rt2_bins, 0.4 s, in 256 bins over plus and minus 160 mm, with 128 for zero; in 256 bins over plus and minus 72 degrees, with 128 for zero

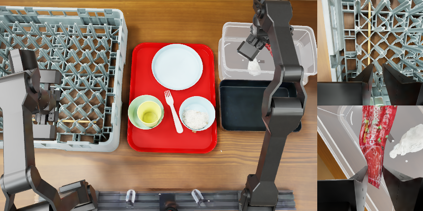R 526 -319 115, 27 -34 -90, -71 57 -42, 21. L 254 328 169, 13 8 -99, 99 -2 13, 14. Camera 26 32 900, 31 0 -95, 0 -100 0

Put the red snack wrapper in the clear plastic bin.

0 129 121 90 129 127 119 198 128 128 128 128 128 128 210
